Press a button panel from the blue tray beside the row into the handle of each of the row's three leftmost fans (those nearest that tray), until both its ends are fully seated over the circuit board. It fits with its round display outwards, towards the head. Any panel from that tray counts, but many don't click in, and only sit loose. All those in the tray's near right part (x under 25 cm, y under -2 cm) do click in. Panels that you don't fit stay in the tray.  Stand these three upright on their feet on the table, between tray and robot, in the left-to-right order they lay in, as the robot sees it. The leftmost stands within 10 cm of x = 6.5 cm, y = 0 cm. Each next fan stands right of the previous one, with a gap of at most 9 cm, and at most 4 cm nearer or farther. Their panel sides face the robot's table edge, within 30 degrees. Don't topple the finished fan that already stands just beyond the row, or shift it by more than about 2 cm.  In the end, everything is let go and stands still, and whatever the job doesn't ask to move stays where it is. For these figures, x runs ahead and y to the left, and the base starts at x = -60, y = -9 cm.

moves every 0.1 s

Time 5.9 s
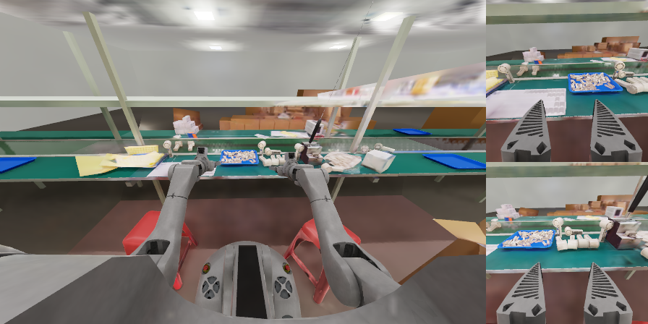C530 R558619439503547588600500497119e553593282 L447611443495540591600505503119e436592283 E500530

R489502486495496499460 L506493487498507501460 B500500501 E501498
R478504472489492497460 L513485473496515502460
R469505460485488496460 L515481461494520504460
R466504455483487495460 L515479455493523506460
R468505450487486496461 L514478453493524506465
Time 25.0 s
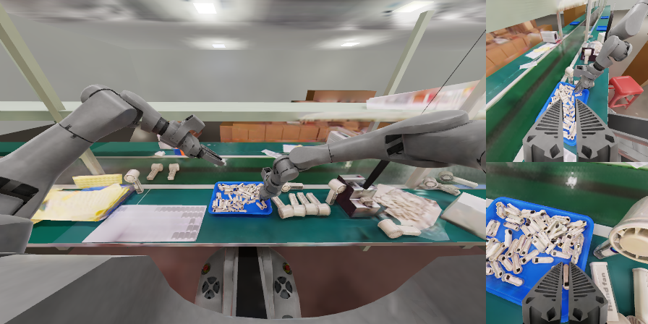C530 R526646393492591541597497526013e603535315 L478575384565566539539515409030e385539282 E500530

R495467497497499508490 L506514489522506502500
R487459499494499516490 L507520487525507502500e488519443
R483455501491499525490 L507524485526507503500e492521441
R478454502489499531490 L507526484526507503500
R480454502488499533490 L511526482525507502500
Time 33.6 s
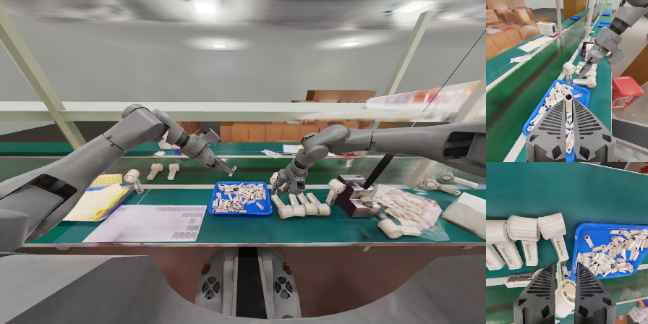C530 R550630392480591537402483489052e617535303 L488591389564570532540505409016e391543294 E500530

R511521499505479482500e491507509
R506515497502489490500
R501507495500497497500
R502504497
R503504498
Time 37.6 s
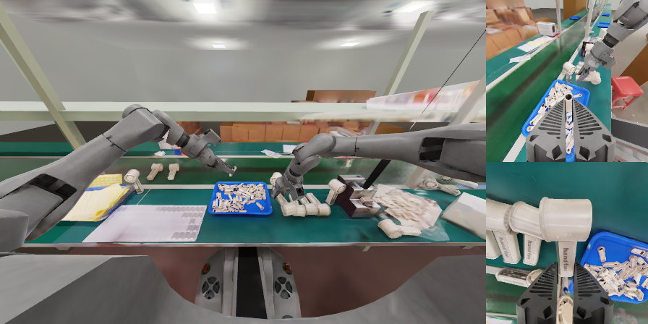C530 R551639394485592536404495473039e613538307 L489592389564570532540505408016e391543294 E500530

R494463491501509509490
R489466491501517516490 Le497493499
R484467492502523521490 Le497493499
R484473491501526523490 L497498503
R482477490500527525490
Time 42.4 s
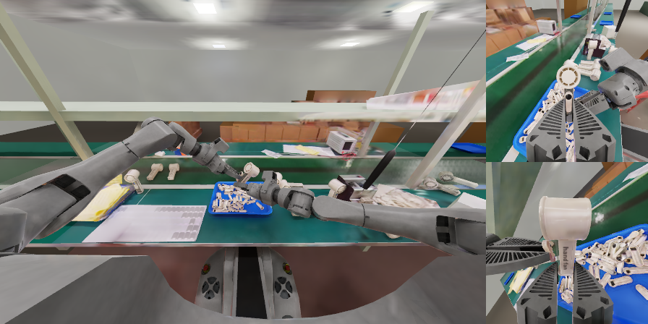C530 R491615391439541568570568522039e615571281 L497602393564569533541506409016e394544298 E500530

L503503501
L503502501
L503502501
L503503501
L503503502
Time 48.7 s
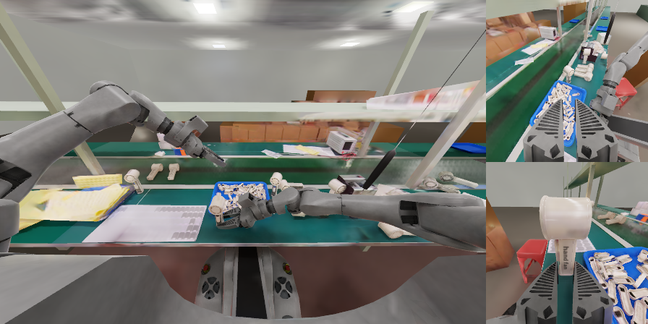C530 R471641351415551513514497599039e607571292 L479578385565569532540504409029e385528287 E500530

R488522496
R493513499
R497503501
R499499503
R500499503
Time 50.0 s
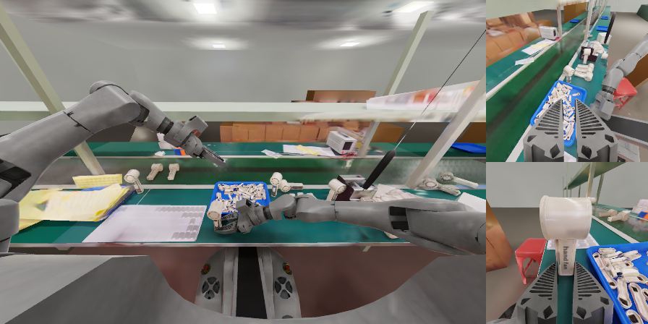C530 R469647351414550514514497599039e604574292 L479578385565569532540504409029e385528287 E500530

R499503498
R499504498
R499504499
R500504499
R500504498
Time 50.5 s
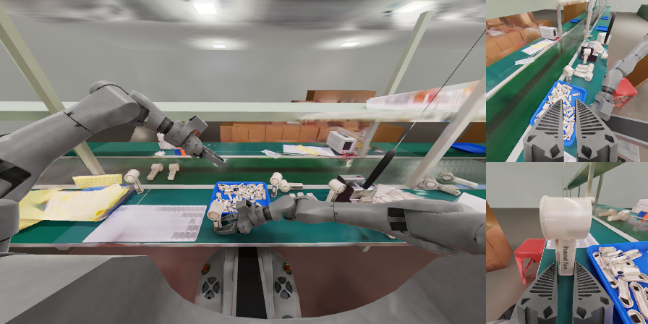C530 R468648351414549514515497599039e603575291 L479578385565569532540504409029e385528287 E500530

R500500500
hold
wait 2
R500501500500500500518
R500501500500500500518
R500500500500500500516
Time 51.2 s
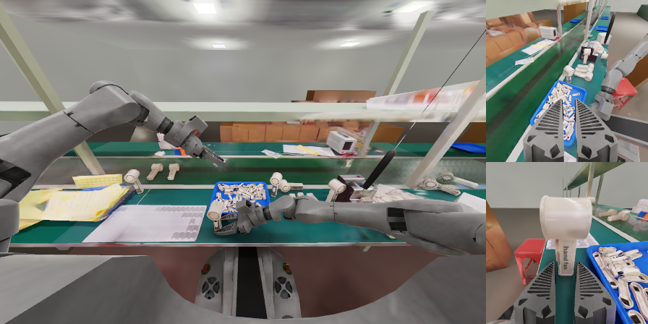C530 R468648351414549514515497599053e604575291 L479578385565569532540504409029e385528287 E500530

hold
hold
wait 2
R509496499
R517491498
R525486500500501500500
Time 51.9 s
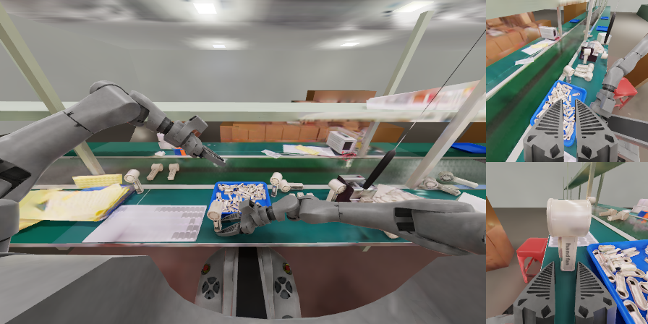C530 R473646349414550513514498599054e607572290 L479578385565569532540504409029e385528287 E500530

R529481502500502500500
R534483515496511494470
R538488526493519488470
R541490530492521485487
R542491531491522484500
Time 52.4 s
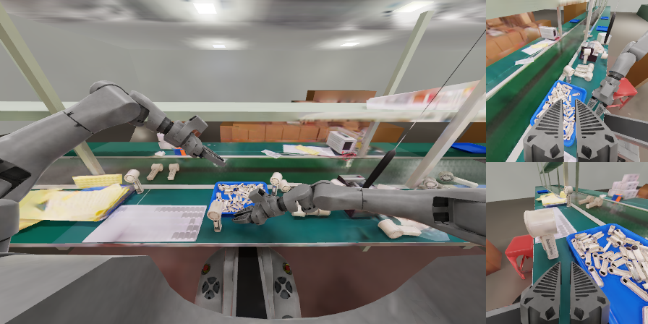C530 R490640359429565528540504592022e616563289 L479578385565569532540504409029e385528287 E500530

R541490532491523484500
R540490531491522484500e489494522
R539490530491521484500e481498527
R538495526490522484500
R537496528492520485500
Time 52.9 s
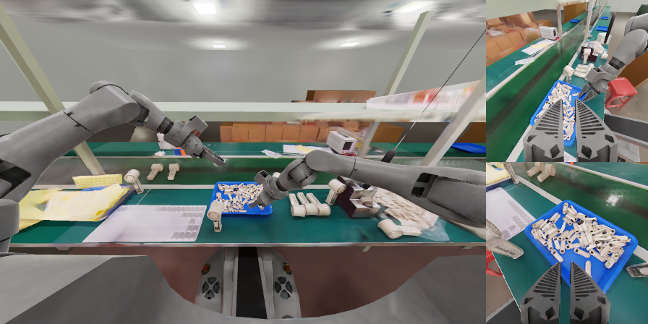C530 R512637376466586537575501566022e609559300 L479578385565569532540504409029e385528287 E500530

R535496531493518487500
R526505525496511493500
R516515517499503497500
R509513506
R503506499
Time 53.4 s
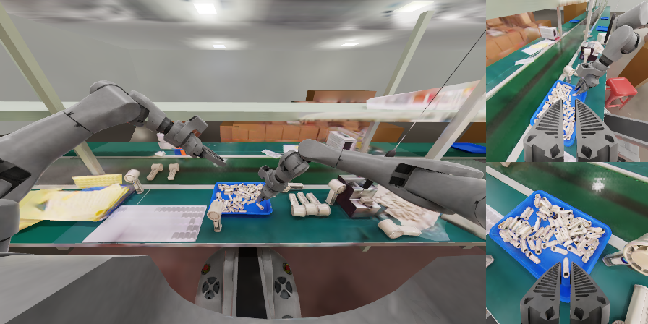C530 R521640385480591537583496556022e603558307 L479578385565569532540504409029e385528287 E500530

R500502498
R501502499
R501502499
R501502499
R501502499
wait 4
R499502501
R498505503
R497505503
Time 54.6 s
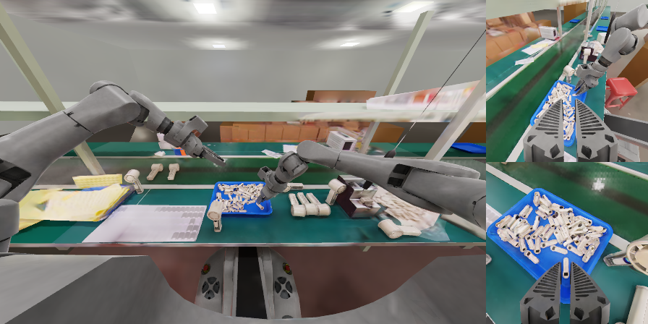C530 R521642385480591536583496556022e602559307 L479578385565569532540504409029e385528287 E500530

R497504503
R497504504
R497504504
R496504504
R496505504
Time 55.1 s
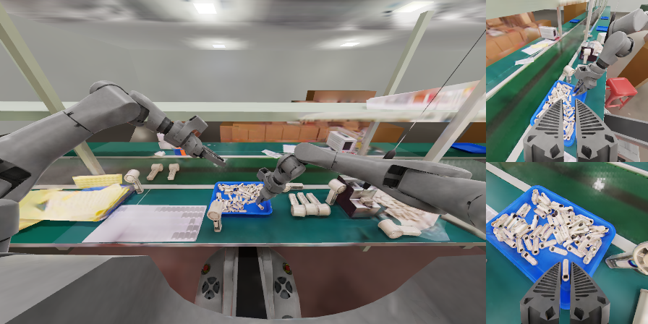C530 R521645387480591536583496556022e600560308 L479578385565569532540504409029e385528287 E500530

R496504504e500496503
R497504503e501496502
R497499507
R498501505
R498502503
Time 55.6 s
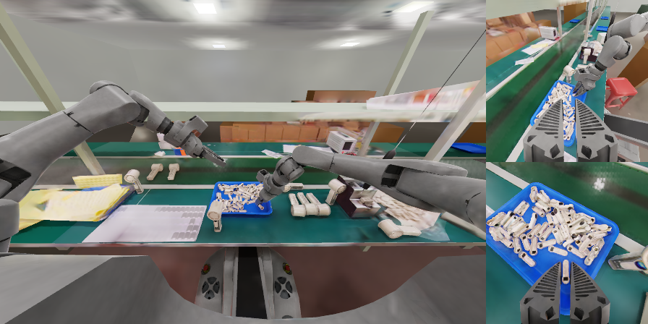C530 R520647387480591536583496556022e600559308 L479578385565569532540504409029e385528287 E500530

R498502502
R498502501
R498502501
R498502502
R500500500
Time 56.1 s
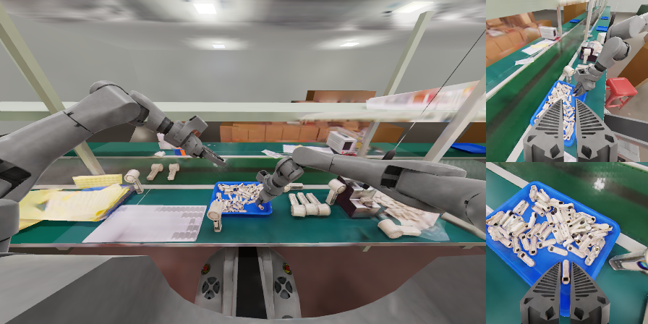C530 R520648387480591536583496556022e600560308 L479578385565569532540505409029e385528287 E500530

hold
hold
hold
hold
R500500500500500500477
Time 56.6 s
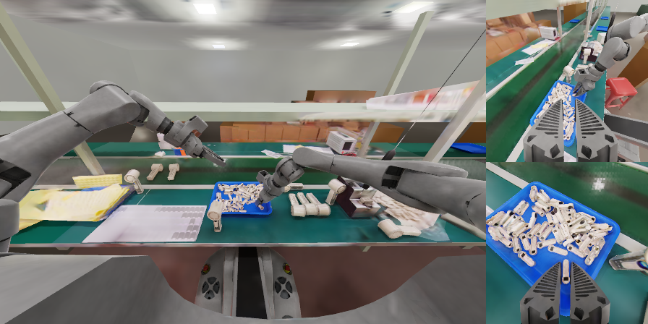C530 R520648387480591536583496556022e600560308 L479578385565569532540505409029e385528287 E500530

R500500500500500500477
R499500501500500500487
R499500501500500500487
R499500500500500500487
R500490499 L501502499509502501500
R501479498 L502504497517504501500
R496465500496501508490 L504514489522506502500
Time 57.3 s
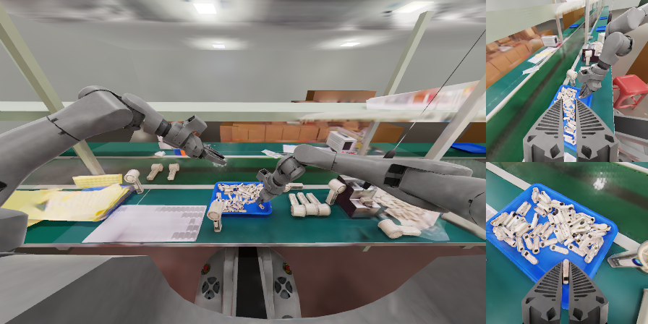C530 R519644385478591535583499556014e601558308 L480575386565562543537523410029e382529279 E500530

R490457502492502516490 L503519487526506503500
R487454505487504523490 L504524483526506503500e492491447
R483453506484505529490 L504527480525507503500e495522453
R482453507483505531490 L506530480529507503500e496555452
R482454506483505531490 L507530477534508502500e499570448
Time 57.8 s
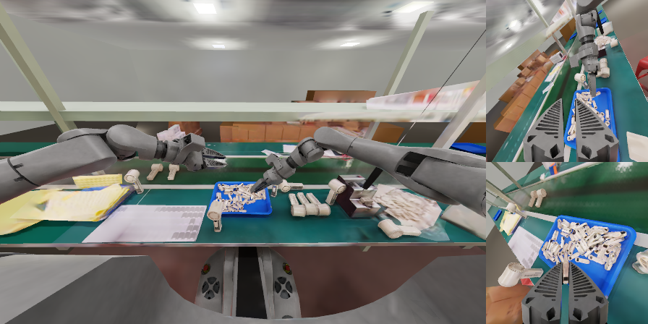C530 R509620386438577514574552543014e603553310 L482575385567541562527564428029e379533259 E500530

R482453508483505530490 L506529475535508501500e504568448
R480453507483505530490 L506527474532508500500e508555458
R478452506482505532490 L507520478535508500500
R478453505482505533490 L508514484539509501500
R477458499484504528490e480508506 L508508488534508500500
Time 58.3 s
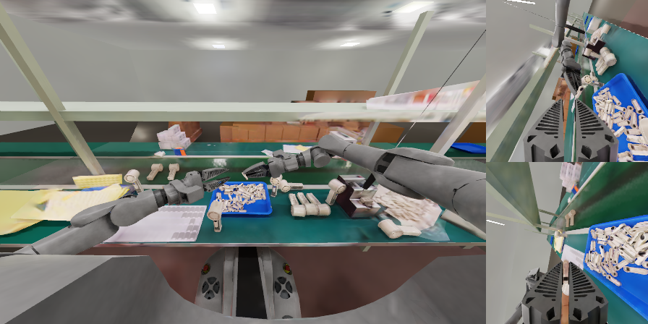C530 R499594389406533503533593514014e594555314 L486584374577500564516597481029e383558246 E500530

R476463493486503523490e489511500 L506501494530506500500
R479468490493502513490 L505498500522504500500
R481480483497501505490 L506498503515503500500
R491491487 L509496507508501500500
R500499496 L511496510
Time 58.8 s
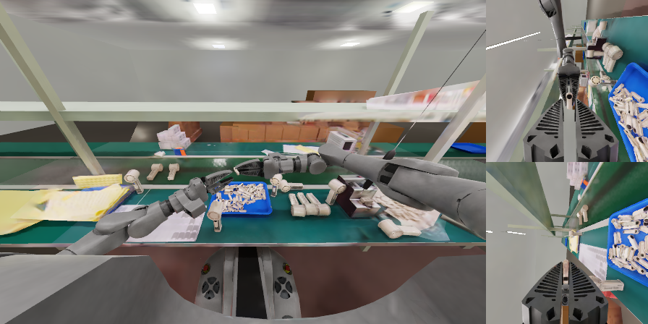C530 R491584383402518502518598504014e596560310 L489584373580482557516598509029e389569251 E500530

R501497502e503494502 L507498507
R500495503e503493502 L501499505
R500491504 L499501503
R500492503 L499501502
R500497501 L499502502
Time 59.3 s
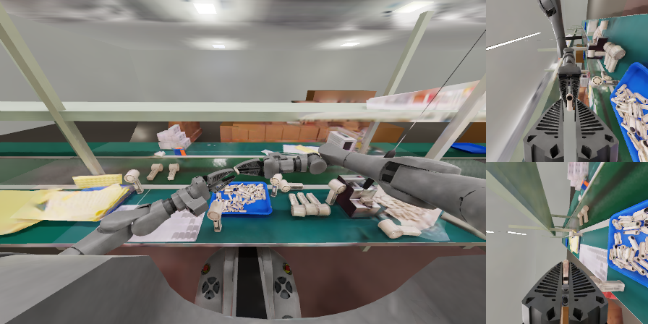C530 R491584383402517503517598504014e598558310 L491584374580482557516598509029e390570252 E500530

L500502502
L500501501
hold
hold
hold
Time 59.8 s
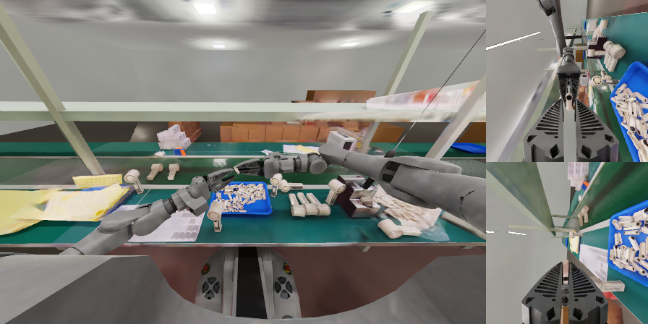C530 R491583383401517503517598504014e598558310 L491584375580482557516598509029e390571253 E500530

hold
L502501502501501500500
L504501504
L504497502
L505497501500503499500
L506498502500503500500
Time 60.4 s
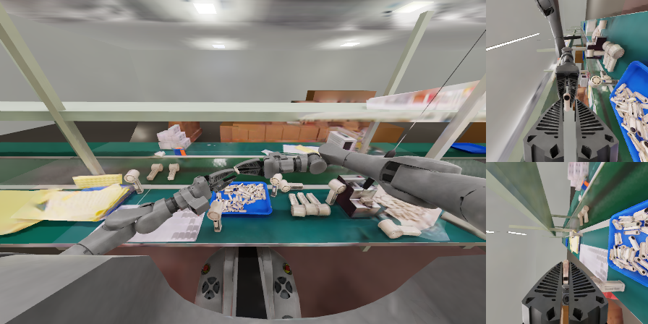C530 R491583383401517503517598504014e598558310 L492585376581482556515598510029e390571255 E500530

L504496503
L505497502
L506498502
L505498502
L504498502
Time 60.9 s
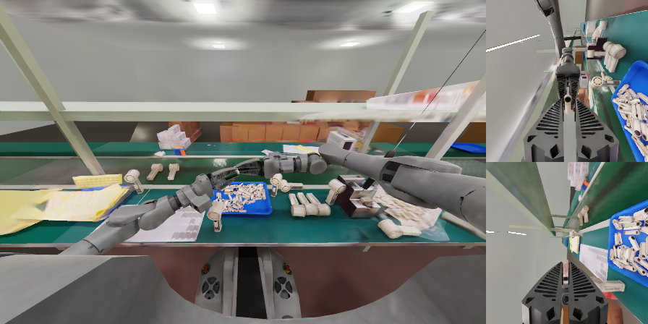C530 R491583383401517503517598504014e598558310 L494584377582482555515598510029e391572257 E500530

L502498501500501499471
L501499501500500499471
L501499500500500500485
L500499500500500500485
L500500500500500500485
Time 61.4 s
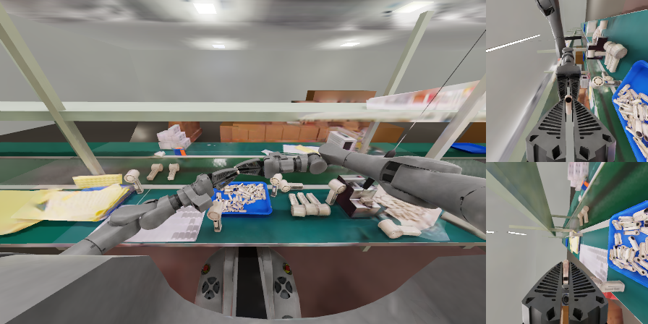C530 R492583384402517503517598504014e598558310 L495584378582482555515598510016e391572258 E500530

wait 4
R500500500500499500521
R500500500500499500521
R500501500500500499517
R501504499
hold
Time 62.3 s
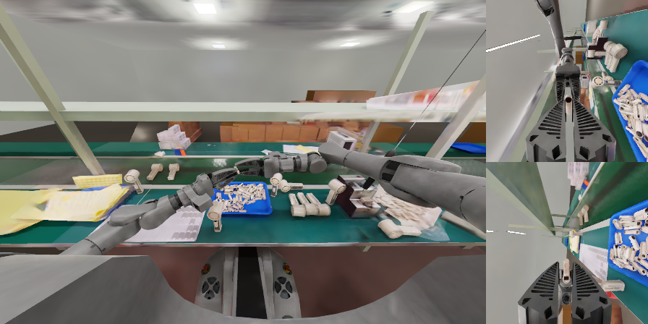C530 R491583383402517502518598504033e598558311 L495583378582482555515598510016e391572258 E500530

R501501502
hold
R510501499
R521499499
R530498497510498494521
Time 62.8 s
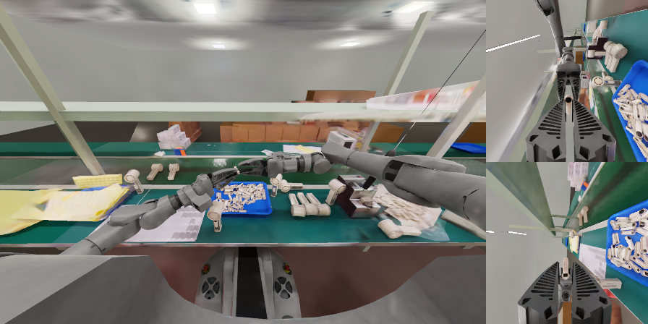C530 R497584383402519502519598507038e600557309 L495583378582482555515598510016e391572258 E500530

R532496496520497490521
R530490497528497487511
R528493496532496484500e539478475
R528494497532495484500 L499501502492502499490
R528495497532494484500 L499501503483503499490
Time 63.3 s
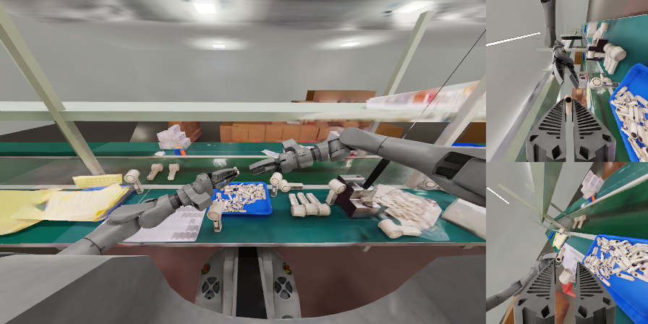C530 R509584379408539508538578549052e615548301 L494584378582484555516599505016e391571258 E500530

R527496498531491483500 L499499503478503500490
R526498499530490483500 L499500504475503501490
R525498501530488483500 L497501506474502501490
R525501500529487482500 L497500507474501501490
R525503502527485482500 L497501507473499501490
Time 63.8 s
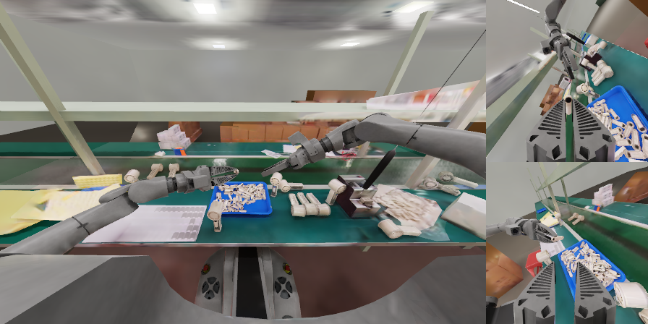C530 R524588377424562519539521590052e624541291 L494586381584511553517587454016e385559263 E500530

R525505502526484482500 L497500508473498502490
R524508502525483481500 L497500507474497502490
R524511502523481480500e503501493 L497498508474495502490
R524513504522480480500e501504497 L497498507474494503490
R522519503520479480500 L497496508474493503490
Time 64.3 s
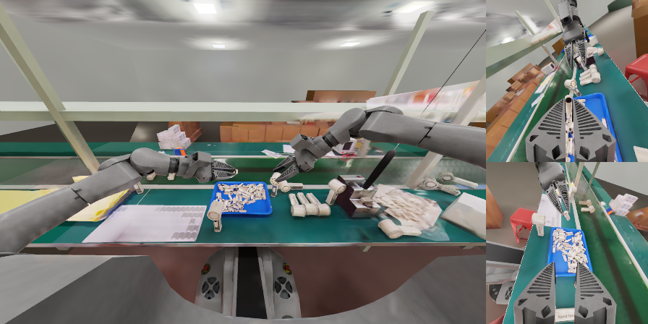C530 R539595380442577527504470595052e627540288 L492589384579540546520554418016e383549271 E500530

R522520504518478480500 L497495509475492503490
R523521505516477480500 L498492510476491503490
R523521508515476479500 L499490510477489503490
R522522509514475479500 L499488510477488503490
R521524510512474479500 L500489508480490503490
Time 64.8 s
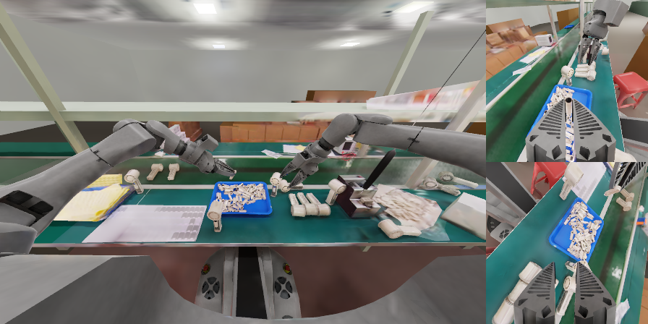C530 R554609384463588529450455574052e625541290 L490593387568564536535515407016e387544286 E500530

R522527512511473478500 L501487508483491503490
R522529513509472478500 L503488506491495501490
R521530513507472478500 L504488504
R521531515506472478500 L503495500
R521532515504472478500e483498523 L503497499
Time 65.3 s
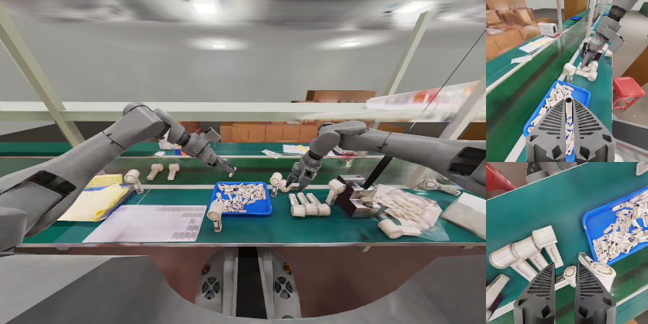C530 R569627391487595529408478532052e618544299 L489590390564570533541505409016e391541295 E500530

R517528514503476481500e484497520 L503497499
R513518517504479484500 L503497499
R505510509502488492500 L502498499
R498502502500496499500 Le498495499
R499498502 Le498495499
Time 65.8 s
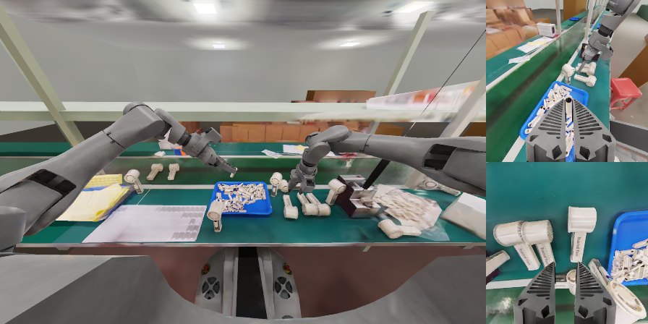C530 R574634395498595530401495509052e613544305 L490590389565570531540504409016e391540295 E500530

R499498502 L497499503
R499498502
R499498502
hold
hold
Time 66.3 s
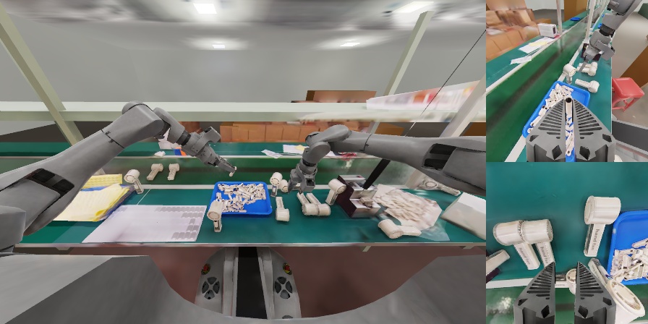C530 R574633396497595531401495509052e613544305 L490590389564569532541505409016e391540295 E500530

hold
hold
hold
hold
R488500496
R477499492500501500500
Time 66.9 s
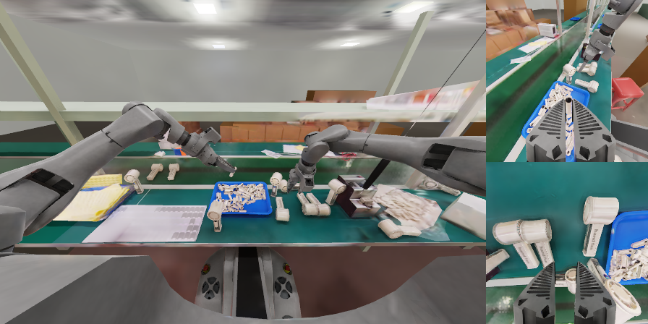C530 R571633395498595531400495508053e613544305 L490590389564569532540505409016e391540295 E500530

R470499489
R472501489499502500500
R476501490
R480502491e498492505
R485502491e500489504
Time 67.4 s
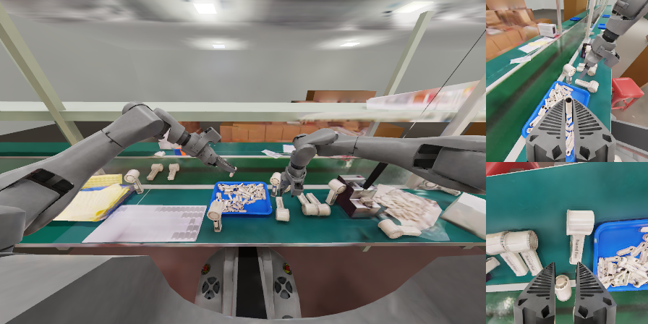C530 R561634390499595530401496510053e611544307 L490590389564569532540505409016e391540295 E500530

R486493500
R488497498
R492501495
R493501495e500490503
R492502494e500487504
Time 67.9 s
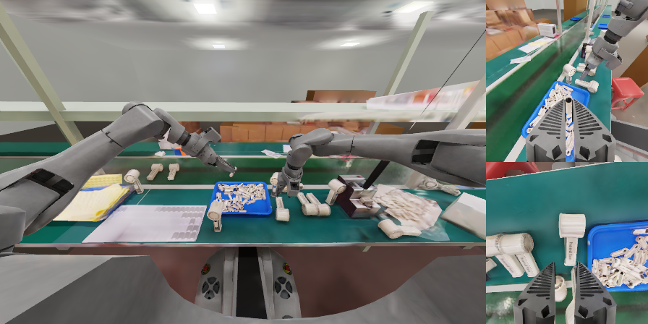C530 R556633389499595530401496510053e610541308 L490590389564569532540505409016e391540295 E500530

R490494501
R492496499500502501500
R496500497
R499501498e500495501
R499502498e501495501
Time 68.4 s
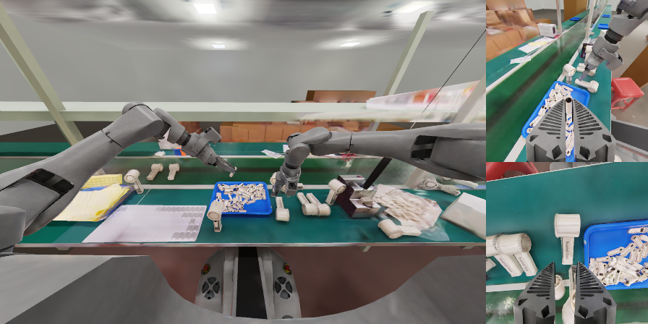C530 R554632389499595531401496511053e610539309 L490590389564569532540505409016e391540295 E500530

R498499500
hold
hold
hold
hold
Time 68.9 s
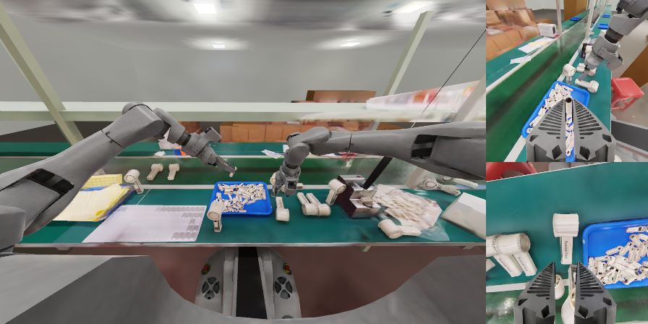C530 R554632389499595531401495511053e610539310 L490590389564569532540505409016e391540295 E500530

hold
R501511502
R501521505
R502525506
R502524505
R502520505
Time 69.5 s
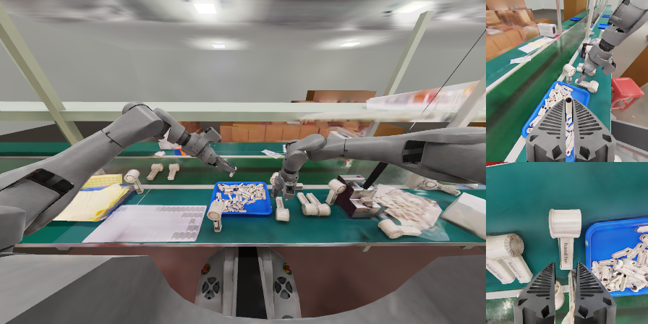C530 R554641391499595530401495512053e608541310 L490590389564569532540505409016e391540295 E500530

R501516504e496499504
R501513503e497497504
R500504508
R500505506
R501507504
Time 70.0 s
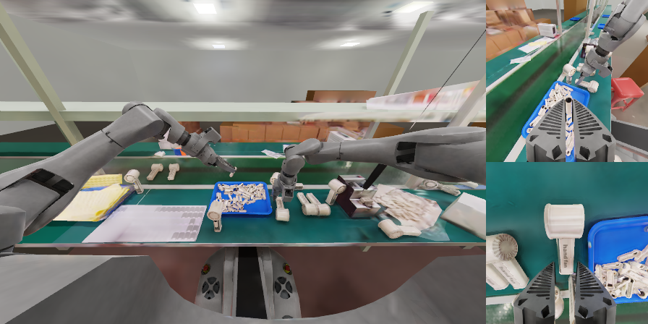C530 R554646392499595530401495512053e606542312 L490590389564569532540505409016e391540295 E500530

R502508503
R502507503
R501506502
R501506501
R501505501500500500460
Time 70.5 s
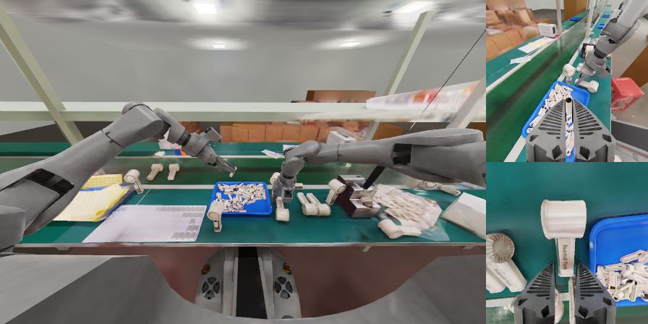C530 R554648393499595530401495512046e605543312 L490590389564569532540505409016e391540295 E500530

R502503501500500500460
R501502500500500500462
R501501500500500500462
R501501500500499500462
hold
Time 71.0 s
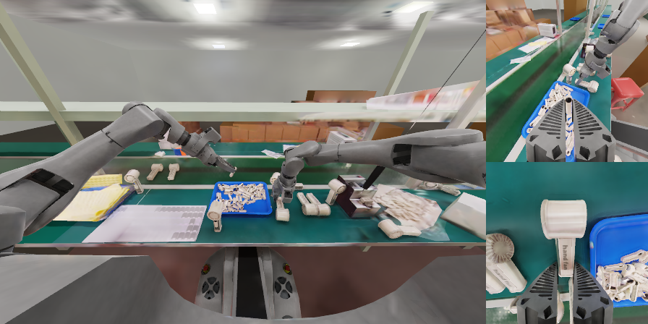C530 R554648393498595530401494512039e606543312 L490590389564569532540505409016e391540295 E500530

hold
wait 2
R501489497
R500478494
R499465492
R498458493
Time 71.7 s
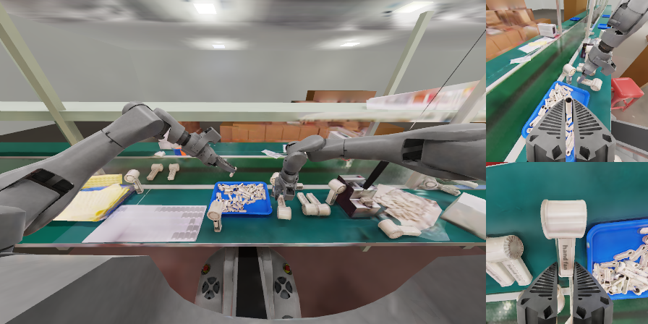C530 R554640390499596529401495512039e609539310 L490590389564569532540505409016e391540295 E500530

R497458493502503502490
R495460492502505505490
R489464490505513512490e524485479
R486466488507520517490e530490469
R483469486508525521490 Le498493500
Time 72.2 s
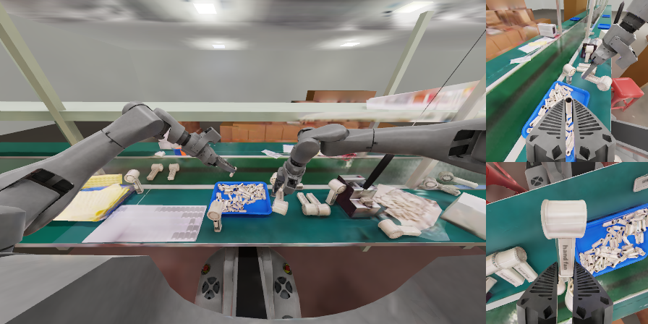C530 R549624384490593535406479528039e618533302 L490590389564569532540505409016e391540295 E500530

R481473486509527524490 Le498493499
R481479484507527526490 L498497503
R482481485505527526490
R483483488502526527490
R482485488501525528490
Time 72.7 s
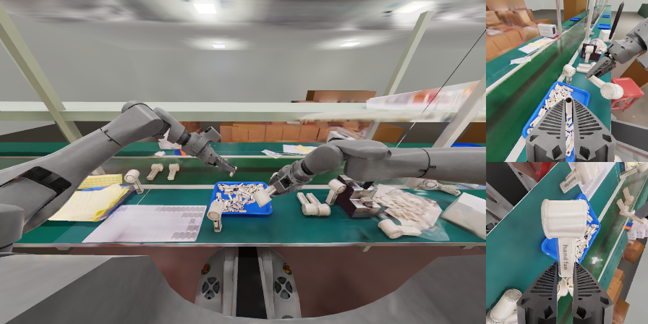C530 R535611376469577556454436562038e629538283 L490590389565569532540505409016e390538295 E500530

R483488491500525527490
R482490492498524528490
R482492495497522529490
R483494496495521528490
R482496498493520529490
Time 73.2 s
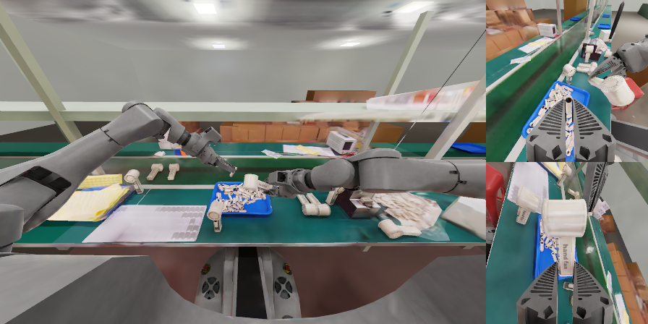C530 R523606373458561567520434572038e630541277 L490590389564569532540505409016e390538295 E500530

R479495501493519530490 Le498494499
R478497504492518531490 Le498493499
R477498505491518531490 L498498503
R477502507489517532490
R475504507488515532490
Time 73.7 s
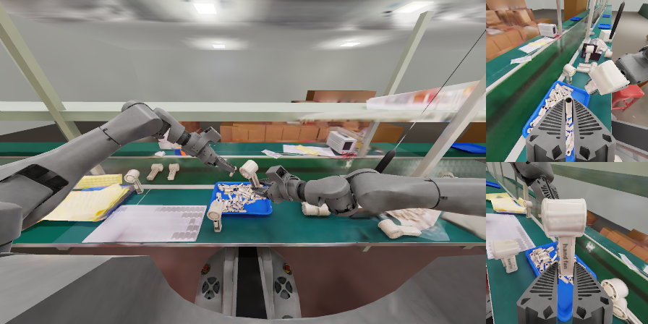C530 R511605375451548573571473565038e630547275 L490590389564569532541505409016e390536295 E500530

R477507510487515532490
R476509512486515532490e489530503
R476511515485514532490e485534505 L504505501
R475517513483513532490 L508509503
R476516517483513531490 L513513504
